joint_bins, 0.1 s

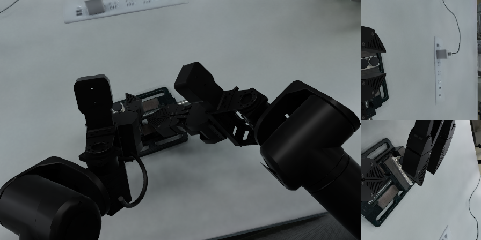R joints -24 -22 29 -104 -8 55 35, 542 -15 45, 42 61 -67, 83 -56 1, 0. L joints -18 2 -17 -113 38 68 43, 569 54 95, 77 -5 -63, -5 -100 1, 38. Camera 155 24 780, 46 -10 -88, -22 -98 0

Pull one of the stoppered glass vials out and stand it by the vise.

128 128 128 128 128 128 128 0 125 128 127 132 133 126 134 93
